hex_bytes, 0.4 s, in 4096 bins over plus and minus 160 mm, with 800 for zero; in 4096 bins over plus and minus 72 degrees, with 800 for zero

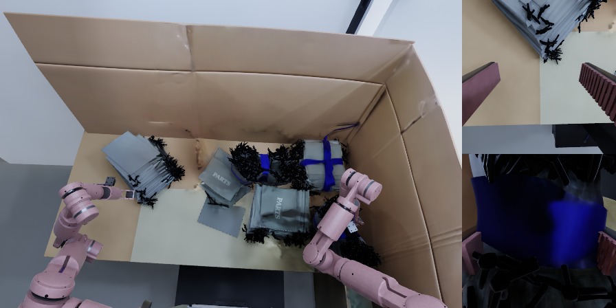R 446 1109 201, 23 90 -36, -94 11 -32, 69. L -393 1035 336, 4 96 28, 100 -2 -7, 81. Camera 1264, 1 90 44, 100 -1 0

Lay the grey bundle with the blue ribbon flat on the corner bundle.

87B7E76C28027FE801A72800800800800800800000
